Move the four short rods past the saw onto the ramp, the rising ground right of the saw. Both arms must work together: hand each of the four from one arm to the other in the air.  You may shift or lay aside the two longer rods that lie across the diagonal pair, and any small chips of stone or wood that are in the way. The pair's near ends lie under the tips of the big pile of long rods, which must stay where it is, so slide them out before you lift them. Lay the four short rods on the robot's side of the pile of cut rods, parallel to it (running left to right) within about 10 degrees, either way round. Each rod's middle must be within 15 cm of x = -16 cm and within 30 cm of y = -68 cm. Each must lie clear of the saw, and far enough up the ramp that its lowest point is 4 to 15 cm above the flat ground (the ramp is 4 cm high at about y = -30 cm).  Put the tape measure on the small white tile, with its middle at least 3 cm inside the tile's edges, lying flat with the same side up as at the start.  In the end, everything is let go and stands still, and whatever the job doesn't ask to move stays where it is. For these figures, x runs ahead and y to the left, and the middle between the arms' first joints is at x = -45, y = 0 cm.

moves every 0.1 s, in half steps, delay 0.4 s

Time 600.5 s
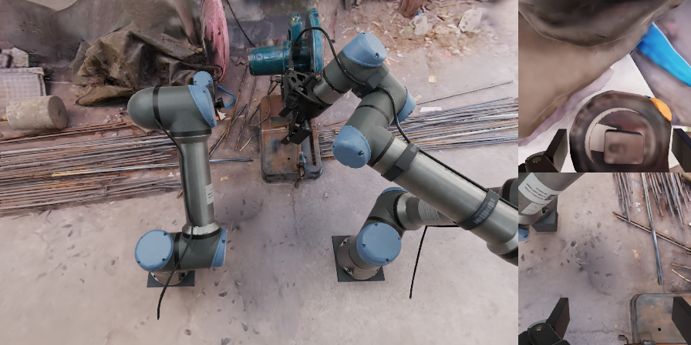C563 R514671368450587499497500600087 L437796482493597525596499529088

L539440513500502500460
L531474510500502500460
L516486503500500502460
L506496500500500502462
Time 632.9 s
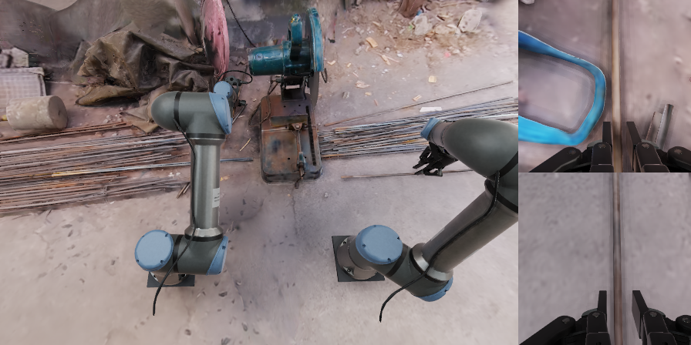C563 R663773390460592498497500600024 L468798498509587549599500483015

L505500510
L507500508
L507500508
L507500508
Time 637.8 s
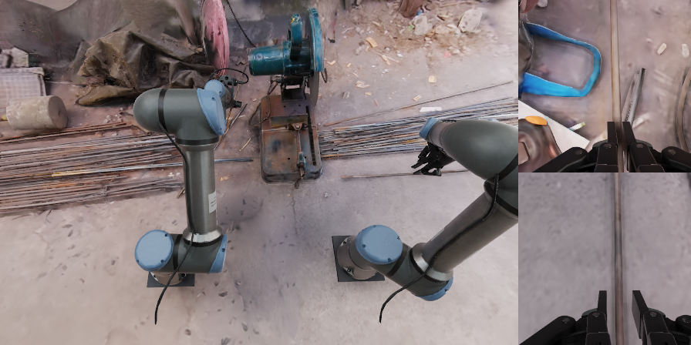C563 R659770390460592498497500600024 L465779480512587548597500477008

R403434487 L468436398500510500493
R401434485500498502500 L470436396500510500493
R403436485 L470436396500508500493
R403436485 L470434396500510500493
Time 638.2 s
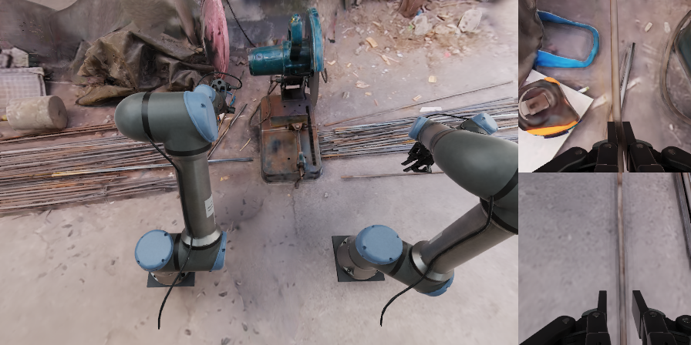C563 R643759387459591499497500600024 L460768462514587548596500472008

R403436485500500502500 L472436396500512500493
R401434485 L474436396500516500493
R403434485500500504500 L478436393500518500493
R403434485 L482434393500524500493
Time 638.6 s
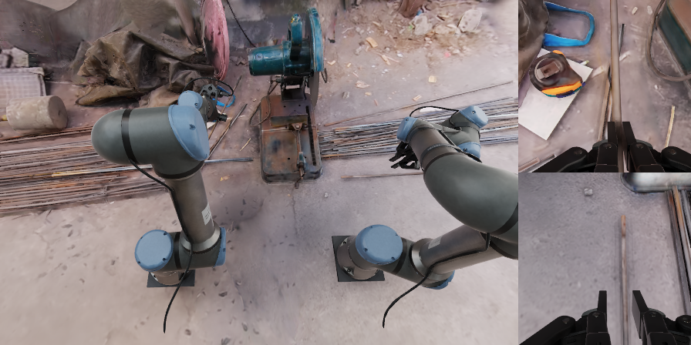C563 R625747385458591498496500600024 L454756443517587547594500466008

R403436485 L486434393500526500493
R401436485500500502505 L490436392500532498493
R401436485498500502505 L492436392500536498493
R405436485498500502505 L500436396500540500493
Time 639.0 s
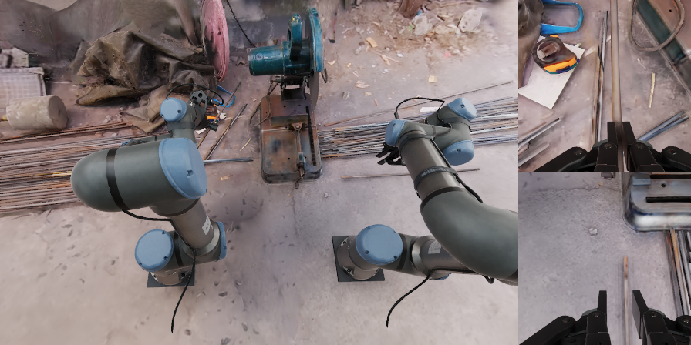C563 R608735382456590499496500600024 L449744424521587545590500457008

R409438487 L505438399500542500493
R413440488500500502500 L517438406500544500493
R413440488 L526436412500544500493
R411440486500500504500 L544432421500544500493
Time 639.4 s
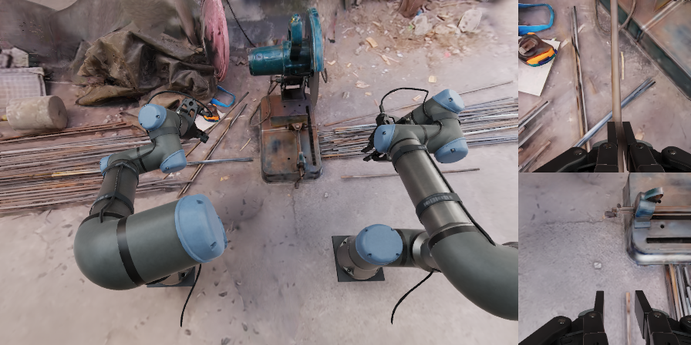C563 R590723379455589498496500600029 L447732404531587540580500440008

R409438487 L555432428500542500493
R407436487 L574430438500542500493
R403434487 L588430443500542500493
R403434485500500502500 L601432455500542500493
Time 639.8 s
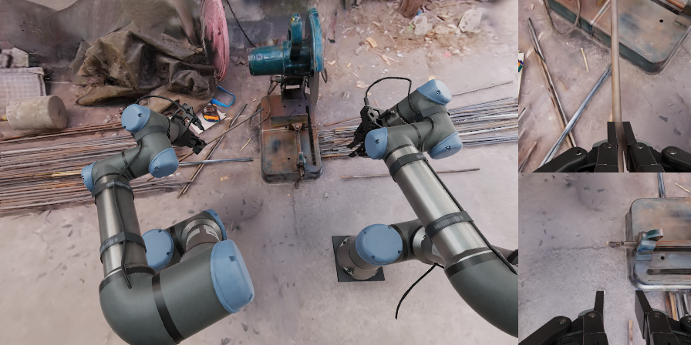C563 R572711377454589498496500600029 L452719385541587528558500418008

R403434485 L604432462500540498493
R403432487500500504500 L608434466500538498493
R401432487 L608434468500536498493
R405436487 L604436470500532500493
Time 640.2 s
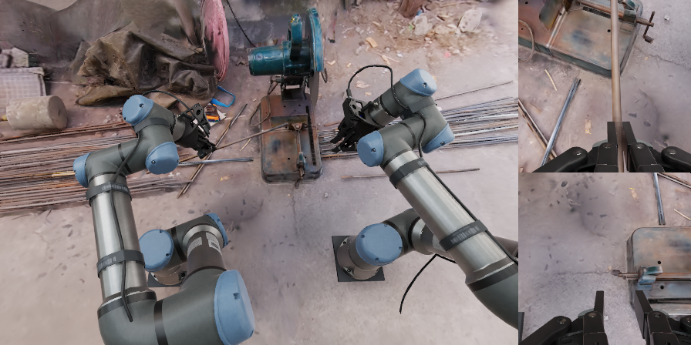C563 R557701374453588498496500600029 L464708376546587519538500407008

R409440487 L600434475498530500493
R419446488500500502500 L583430482498520500493
R425450489 L569428489498512500493
R431454491 L556426496
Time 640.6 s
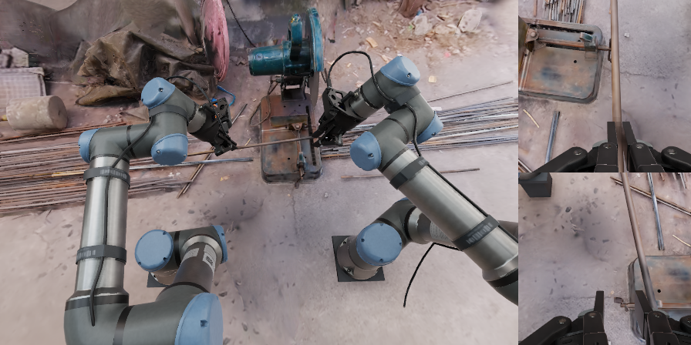C563 R539688372452588498496500600029 L482696371550586508516500401008

R431454491 L552428498
R439460490500500502505 L544436499
R449466492500500502505 L538446497
R472482496 L524470496
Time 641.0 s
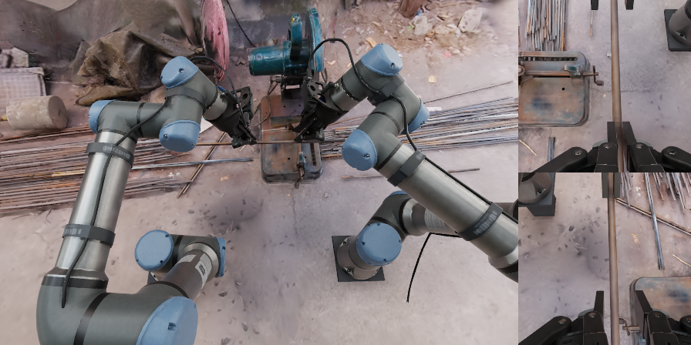C563 R525679370451587498496500600029 L496683368550587502505500400008

R486492499 L512488497
L504502498
L502502498
L502502498
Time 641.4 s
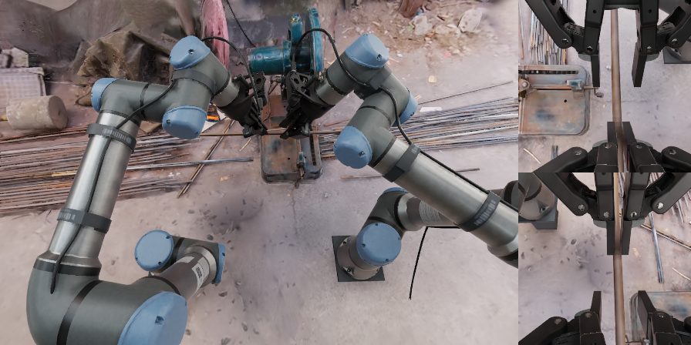C563 R515672368450587498496500600034 L504671368550587502504500400008

L502502498
L504500498
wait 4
R500500498500500500480
R500500496500500500480
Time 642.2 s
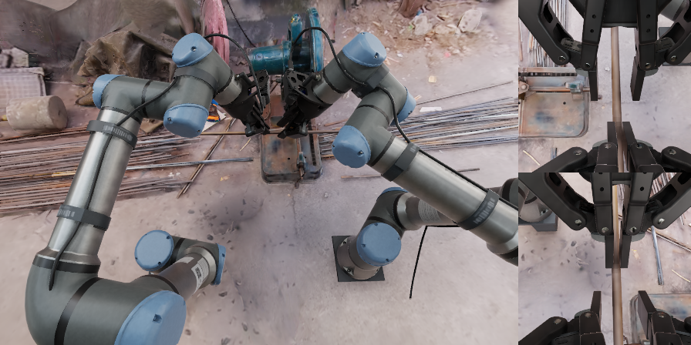C563 R514671368450587498496500600034 L505671368550587501504499400008

R500500496500500500481
R502498498500500500483
R502498500500500500486
R502498500500500500486
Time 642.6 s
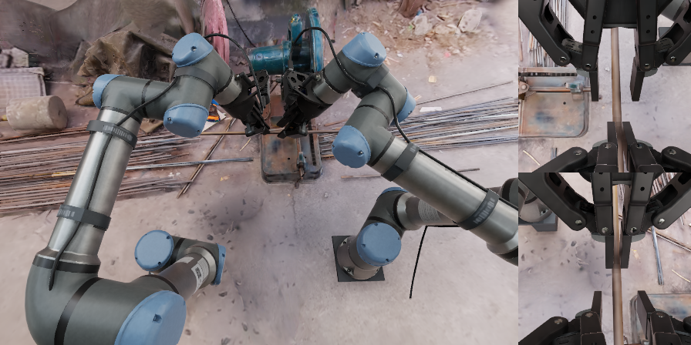C563 R514671368450587498496500600024 L505671368550587501504499400008

R500496500500500500492
R500498500500500500492
R500498500500500500492
hold
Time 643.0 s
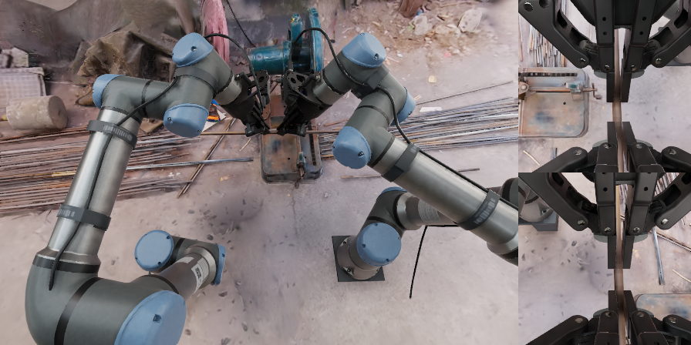C563 R514671367450587498496500600008 L505671368550587501504499400008

hold
L498502500500500500520
L498502500500500500520
L498500500500500500520
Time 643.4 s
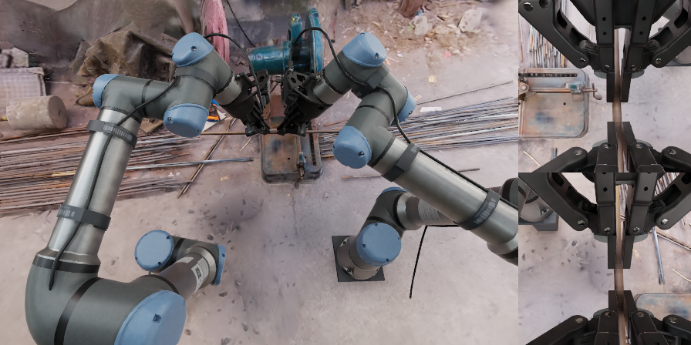C563 R514671367450587498496500600008 L505671368550586501504499400008

L498498500500500500508
L492488501
L486476501
L478468502
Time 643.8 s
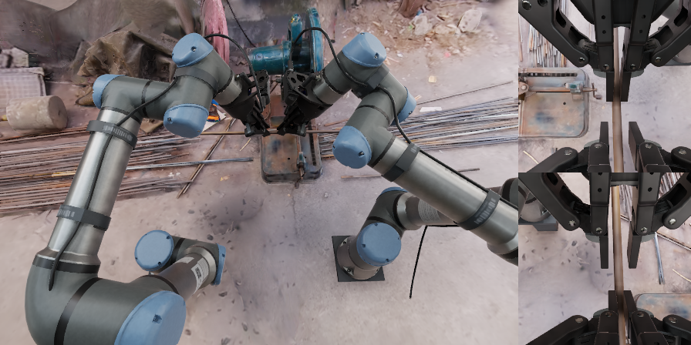C563 R514671367450587498496500600008 L505671368550587501504499400024

L476466500
L482478501
L492490503
hold
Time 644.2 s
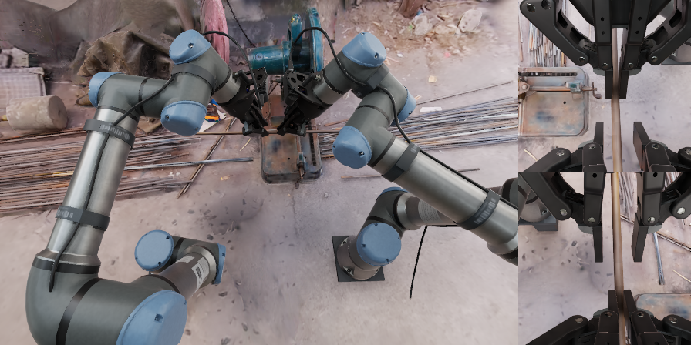C563 R514671367450587498496500600008 L503668368550587501503499400028

hold
R506502506
R522506522502500498492
R545514545502500496492
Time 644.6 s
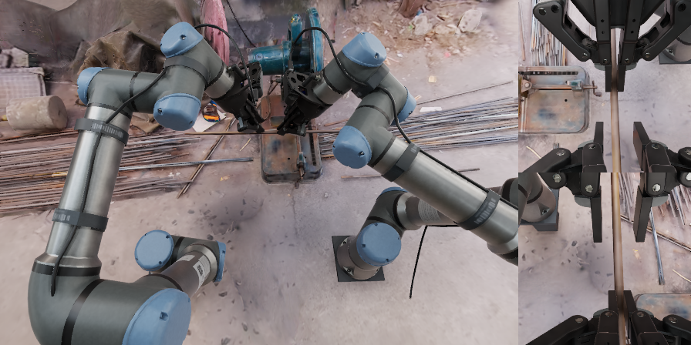C563 R514671367450587498496500600008 L501665367550587501503500400028

R571524565501498492492
R594530577501498492492
R616532584501498492492
R637534584500500494492
R652534579
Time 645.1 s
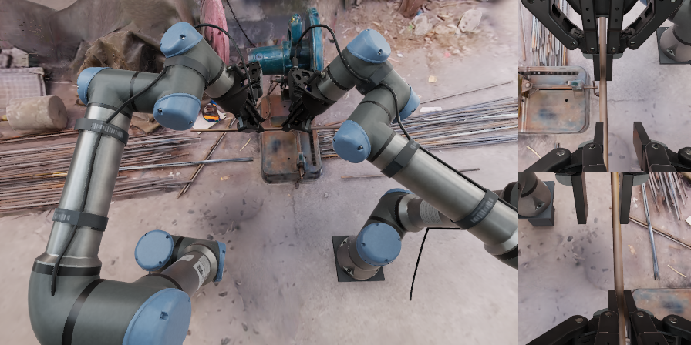C563 R519673373452588499496499600008 L501665368550587501503500400028

R661534568496500498492
R664532554
R661528538496500504492
R652526525499500508492
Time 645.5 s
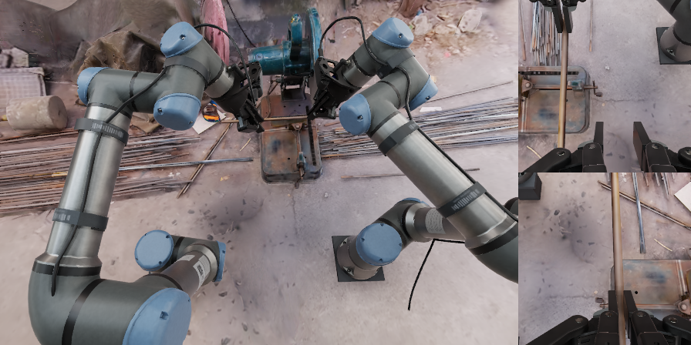C563 R540678388456590499495499600008 L501665368550587501503499400028

R637520514499502510492
R615518506501502508492
R586512500500502506492
R554508498
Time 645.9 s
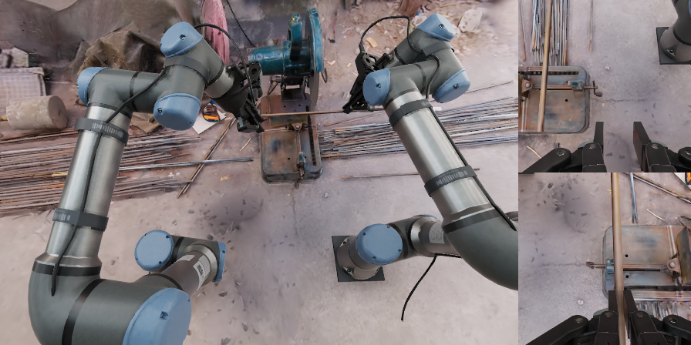C563 R573684398454589497495501600008 L501665368550587501503499400028

R524504498
R506502498
hold
hold
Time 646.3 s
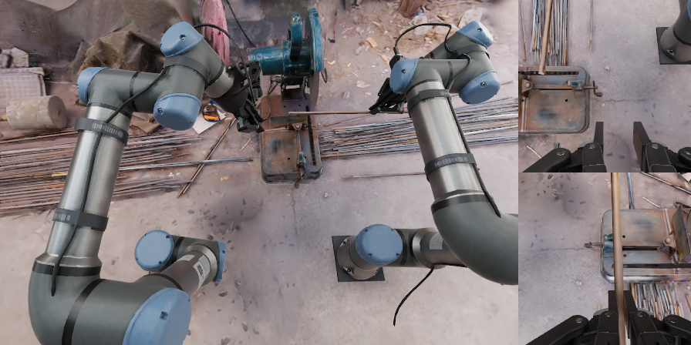C563 R590686398450587498496500600008 L501665368550587501503499400028

hold
R515520509
R562572532502502496492
R630648553503502492492
R696720548503502488492
R642660526501500492492
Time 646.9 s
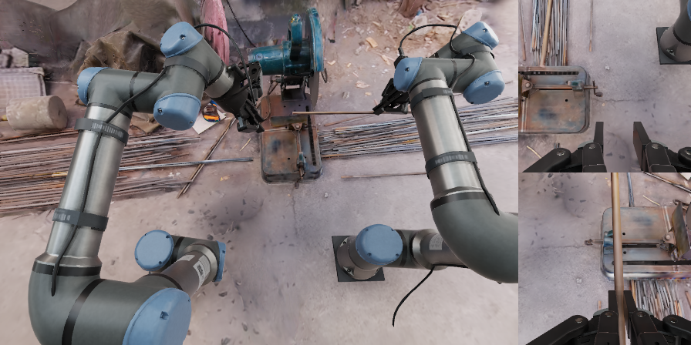C563 R592687398450587498496500600008 L501665368550587501503499400028

R662684494499500492492
R683716457499500492492
R661694454498500494492
R639680424498500496492
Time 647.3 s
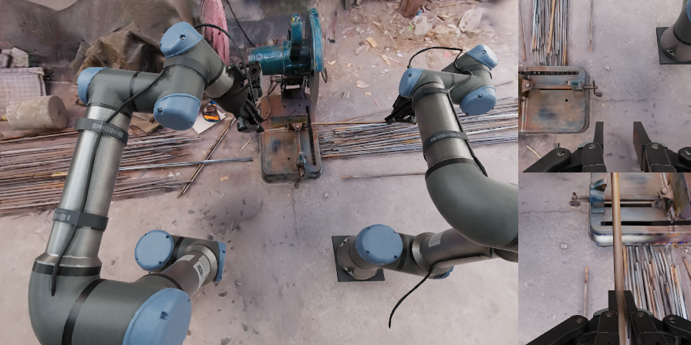C563 R619718406455589500497498600008 L501665368550587501503499400028

R625678399498498496492
R609656406
R568612419
R540570445
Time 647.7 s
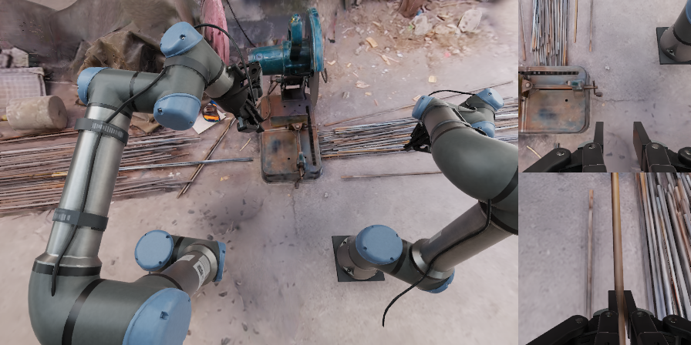C563 R643746400458591500497498600008 L501665368550587501503499400028

R534560449
R507514487
hold
hold
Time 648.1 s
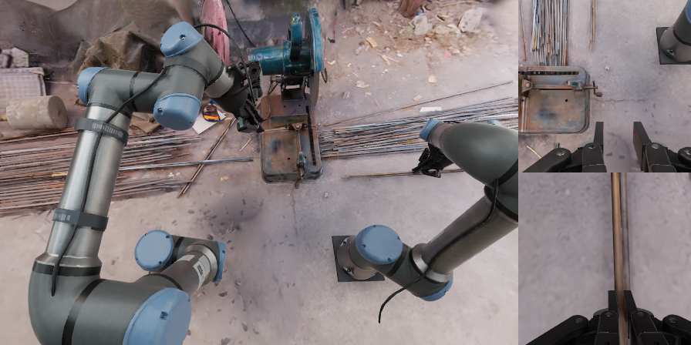C563 R661771385460592499496499600008 L501665368550587501503499400028

hold
R500502500500500500514
R500500500500500500506
R500500500500500500516
R500500500500500500506
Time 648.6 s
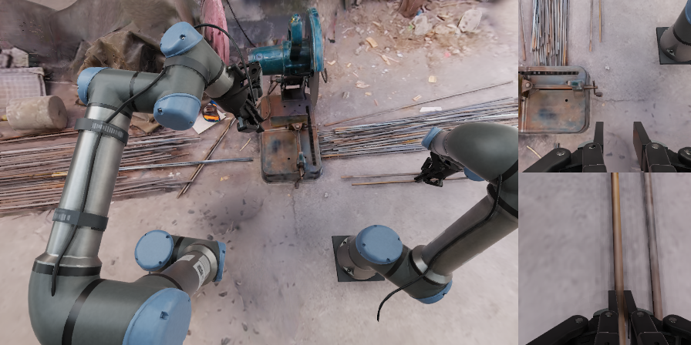C563 R663776381460592499496500600008 L501665368550587501503499400028

R500498500500500500509
hold
R500494500
R500490500
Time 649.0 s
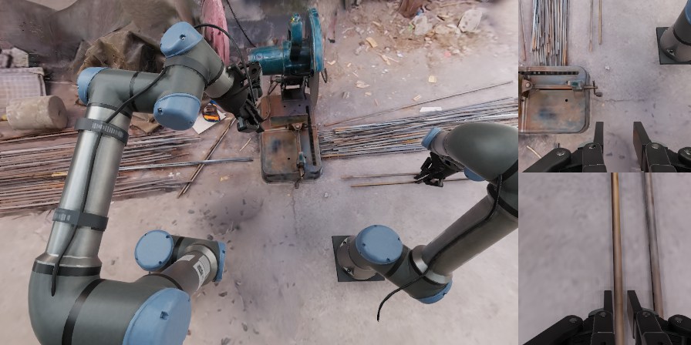C563 R663776381460592499496500600019 L501665368550587501503499400028

R500486502
R500484502
R502484502
R500486502
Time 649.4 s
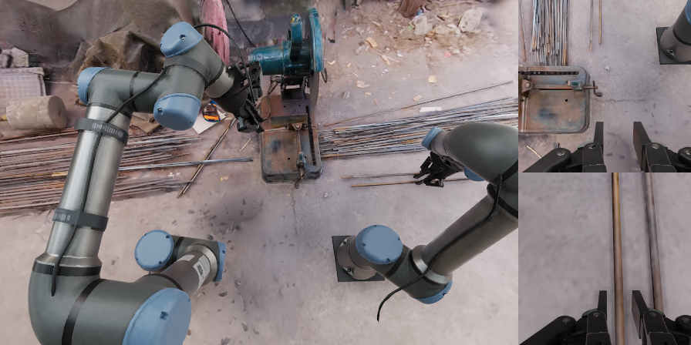C563 R663776381460591499496500600023 L501665368550587501503499400028

R502492502
R500496502
hold
hold
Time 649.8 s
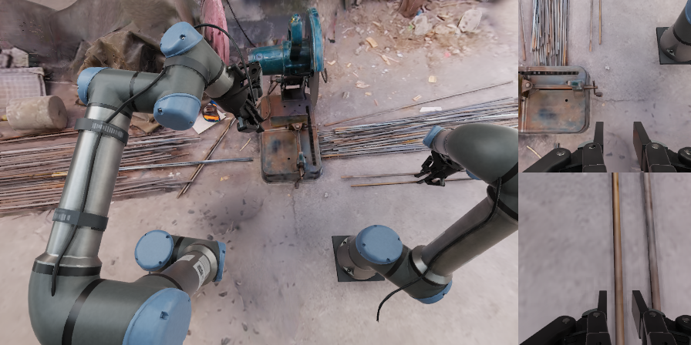C563 R663773381460591499496500600023 L501665368550587501503499400028

L493510517
L473538564500498502500
L437584631502496504500
L389636687500496506500
L339684714500496506500
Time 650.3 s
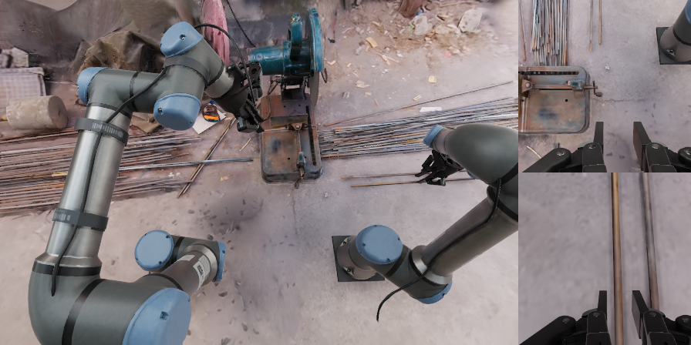C563 R663773381460591499496500600023 L500665368550587501504499400028

L382630641
L349654631500496504500
L302694623498496504500
L321676605
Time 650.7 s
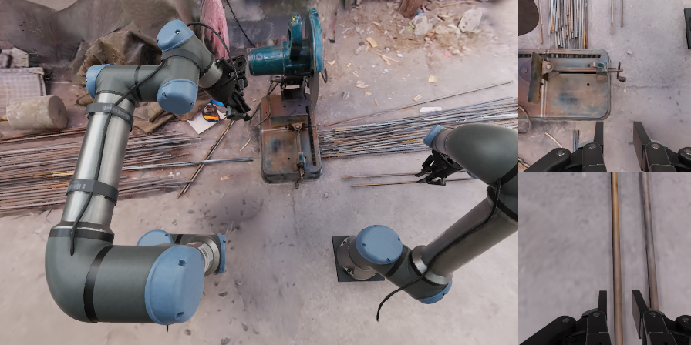C563 R663773381460592499496500600023 L487682392548588503506500400028

L312684568498496500500
L288710538
L312688528
L331678490500496498500
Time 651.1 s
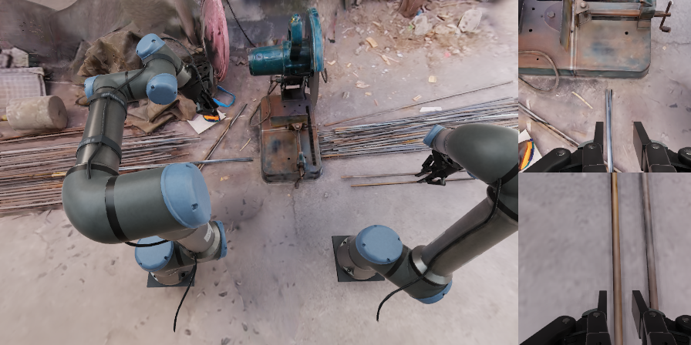C563 R663773381460592499496500600023 L456714418546589503508500400028

L331686462500496496500
L351664463
L386638448500498496500
L405626441502498496500
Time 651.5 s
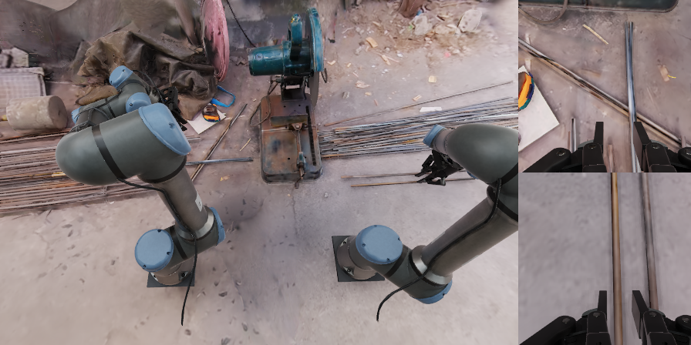C563 R663773381460592499496500600023 L422748425546589504510500400028

L392646424502496494500
L440588448
L476538476
L496510494
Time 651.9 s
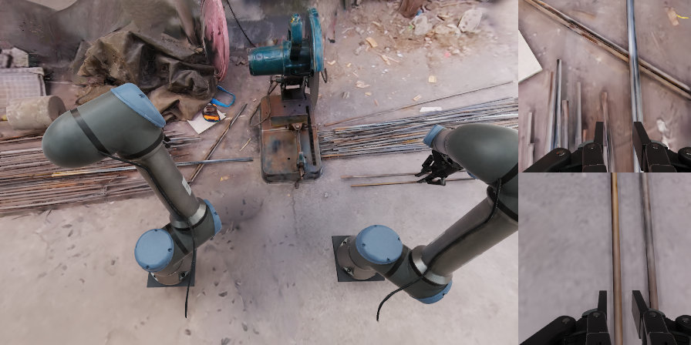C563 R663773381460592499496500600023 L398775418548588505512499401028

hold
hold
hold
hold
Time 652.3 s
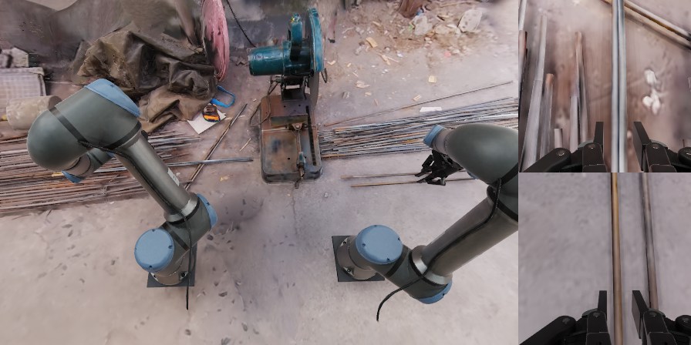C563 R663773381460592499496500600023 L387791409550587506513499401028

L502502500500502500500
L504504500
L504506500
L506504500500504500500
L506504500
L508504499
L508506501
L508506501
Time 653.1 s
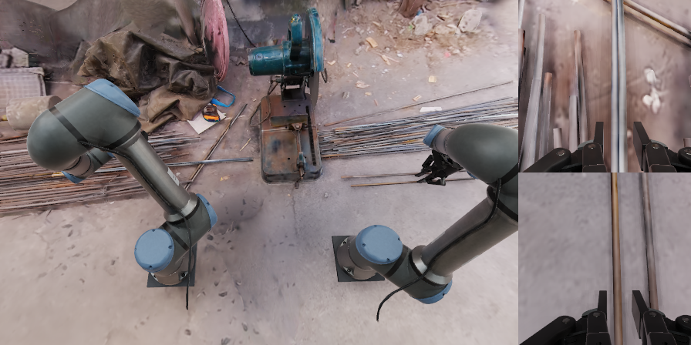C563 R663773381460592499496500600023 L387791409550587506513500401028

L508506499
L508504499
L508504499
L508504499
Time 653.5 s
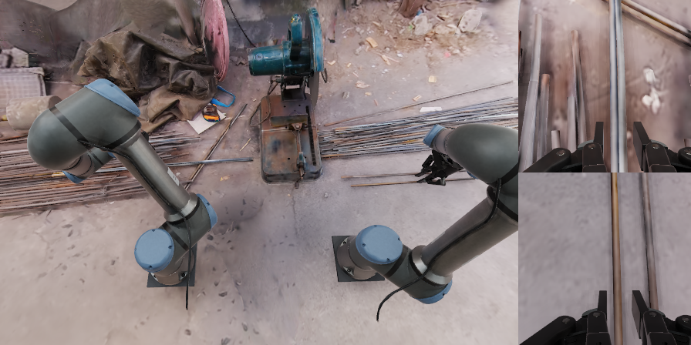C563 R663773381460592499496500600023 L387792409550587505511500401028

L508504499
L508504501
L508506501
L508504501
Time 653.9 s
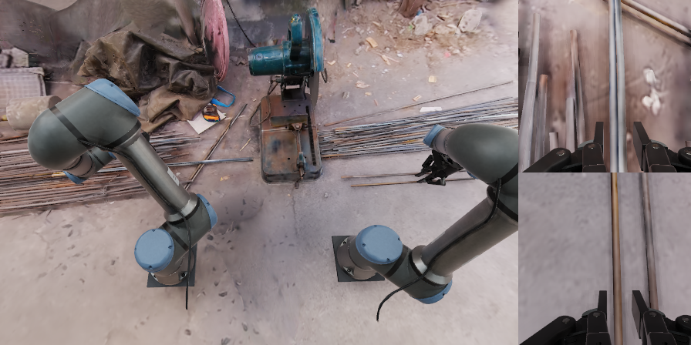C563 R663773381460592499496500600023 L388793409550587505511499401028

L506504500
L506504500
L504506500
L504506502
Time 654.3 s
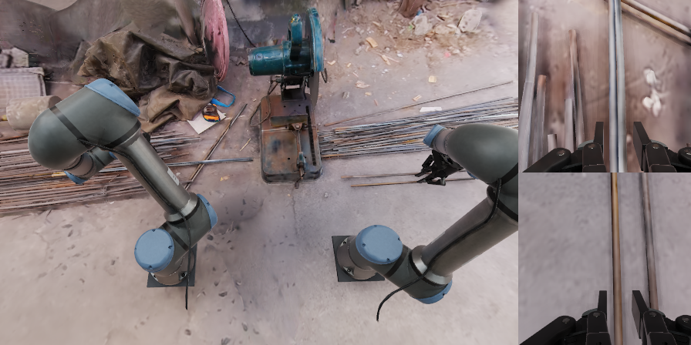C563 R663773381460592499496500600023 L388794409550587505511499401028

L504506502
L504506502
L504504502
L504504502
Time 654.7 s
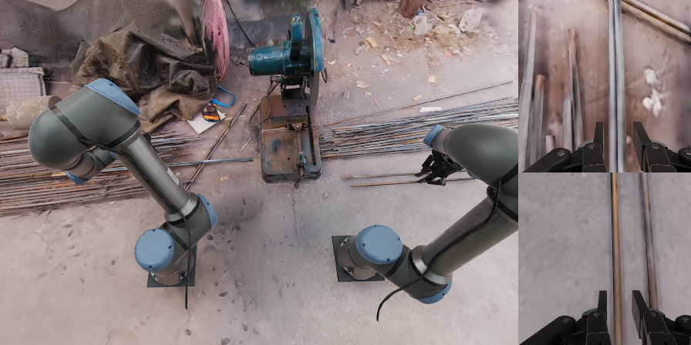C563 R663773381460592499496500600023 L389795409550587505511499401028

L504504500
L504504502
L504504502
L504506502
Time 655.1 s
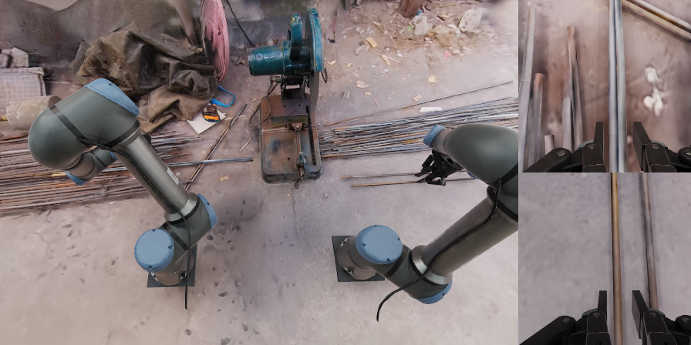C563 R663773381460592499496500600023 L388796409550587505511499401028

L504504502
L504504502
L504502502
L504504502
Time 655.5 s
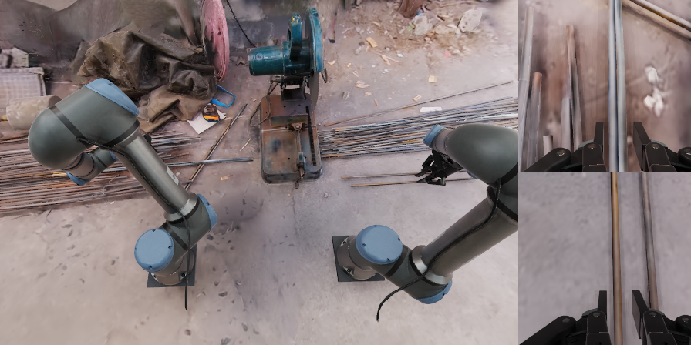C563 R663773381460592499496500600023 L389797409550587505511499401028

L504504502
L504506502
L504504502
L504504502
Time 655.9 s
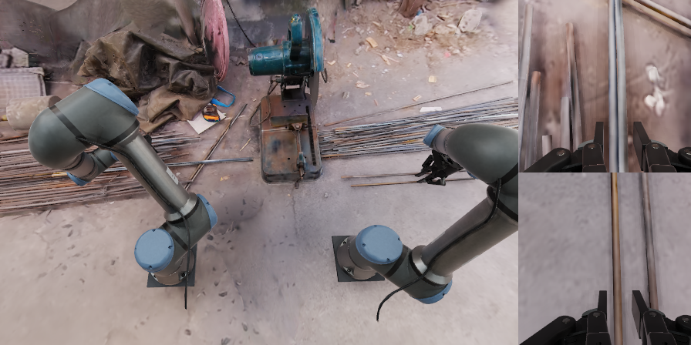C563 R663773381460592499496500600023 L388797409550587505511499401028

L504502502
L504502502
L504500502
L504500502
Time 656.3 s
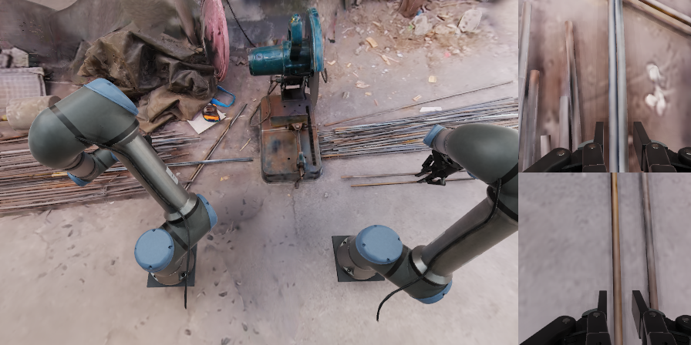C563 R663773381460592499496500600023 L389798409550587505511499401028

hold
hold
hold
hold
L500500500500502500473
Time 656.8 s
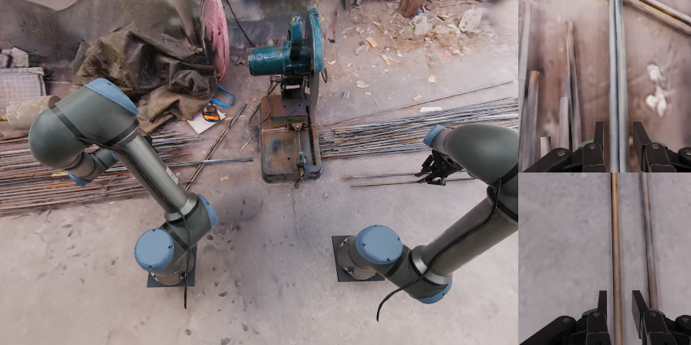C563 R663773381460592499496500600023 L389798409550587505511499401028

L500498500500502500473
L500498498500500500475
L500494498502500500485
L498494502502498500488
L494490498502500500490
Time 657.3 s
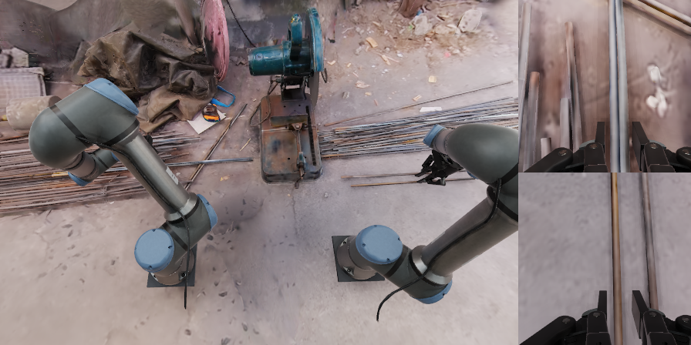C563 R663773381460592499496500600023 L389798409550587504510499401015

L490490501502498500491
L492490499502500502491
L494496498
L494496500
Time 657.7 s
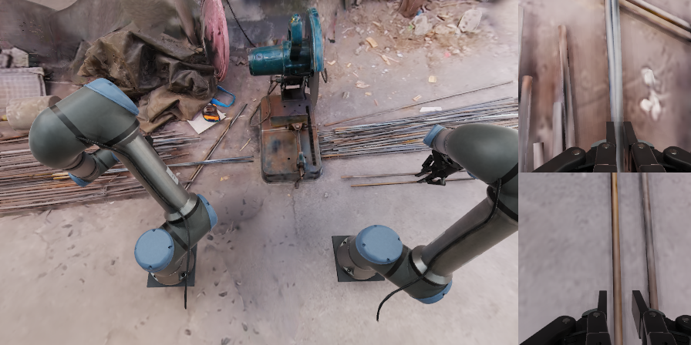C563 R663773381460592499496500600023 L390798408550586504510499401010

L496496500
L496496500
L496498500
hold
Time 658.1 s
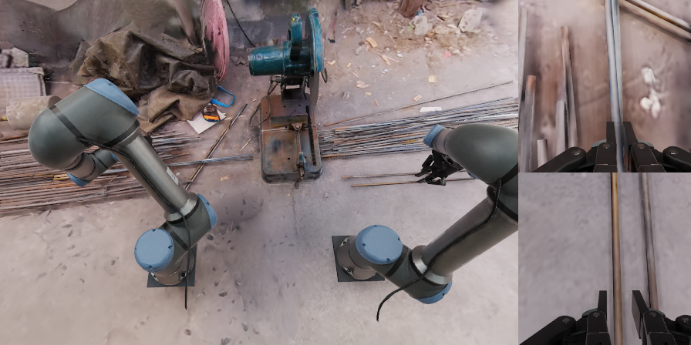C563 R663773381460592499496500600023 L389797408550587505510500401009

hold
hold
hold
hold
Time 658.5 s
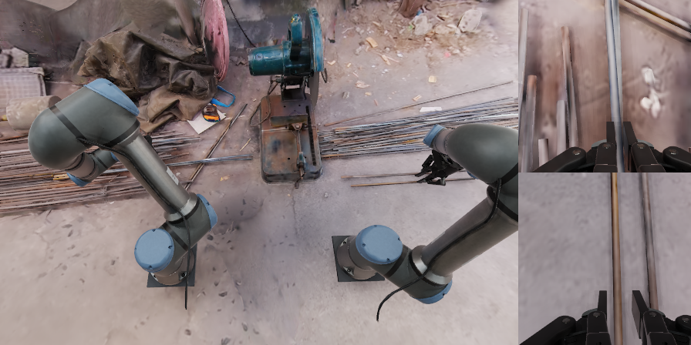C563 R663773381460592499496500600023 L389797408550587505510500401009

L498496500
L500494500
L500476500
L500460500
L500428500
L500410500498500502492
L500394500
L502396500
L504414502
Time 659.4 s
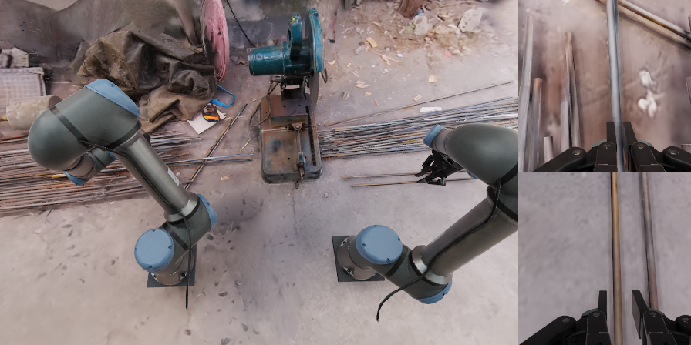C563 R663773381460592499496500600023 L389790408550587505510500401009

L504436502500500502492
L506468502
L506486502
L506500500
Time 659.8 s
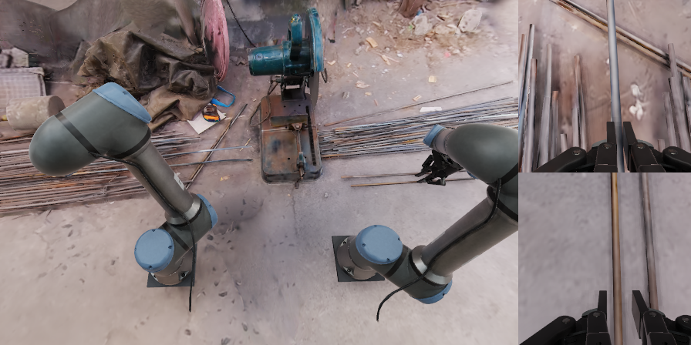C563 R663773381460592499496500600023 L388774408549587505511499401009

L506500500
L506500500
L506500500
hold
